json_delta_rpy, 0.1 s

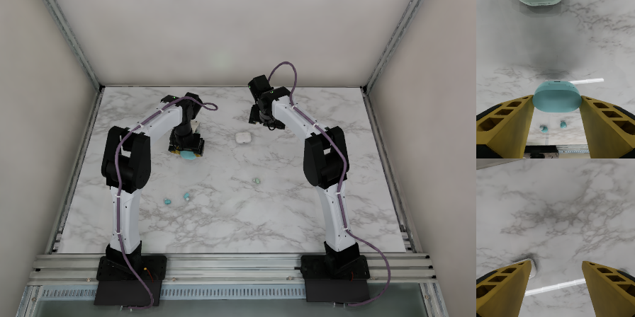R 499 -122 86, 41 -10 -91, -21 -98 1, 74. L 384 164 49, -2 1 -100, -14 -99 -1, 60. Camera -164 1 956, 50 -1 -86, -1 -100 1

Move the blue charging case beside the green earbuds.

{"right": {"position": {"x": -0.6, "y": -1.1, "z": -1.1}, "rotation": {"roll": -0.1, "pitch": 0.3, "yaw": -0.1}, "grip": 0.79}, "left": {"position": {"x": -8.9, "y": -10.1, "z": 0.6}, "rotation": {"roll": -0.2, "pitch": -0.1, "yaw": 4.0}, "grip": 0.60}}
